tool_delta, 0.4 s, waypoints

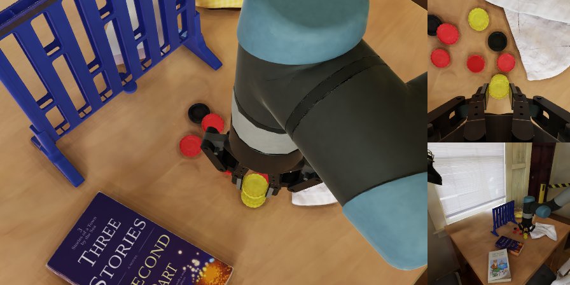R 55 484 193, 0 100 1, 96 1 -30, 28. Camera 536, 1 89 45, 100 -1 0

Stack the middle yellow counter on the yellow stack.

R498501516500500500472
